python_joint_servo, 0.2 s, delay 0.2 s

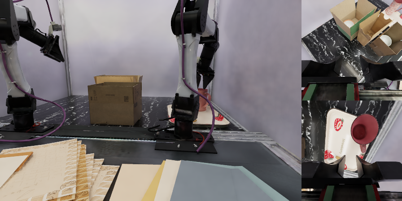R joints -25 87 75 -59 -20 -41, 300 -405 150, 43 18 -88, 34 -94 -2, 36. L joints 27 67 76 -66 54 49, 266 308 285, 67 -57 -48, -65 -76 1, 61. Camera -557 -257 250, 97 12 -20, 12 -99 0
right.servo_j([-0.444, 1.525, 1.306, -1.025, -0.350, -0.717])
right.gripper.move(0.036)
left.servo_j([0.479, 1.162, 1.332, -1.149, 0.947, 0.860])
left.gripper.move(0.061)

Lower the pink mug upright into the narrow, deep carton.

right.servo_j([-0.429, 1.591, 1.393, -0.793, -0.263, -0.440])
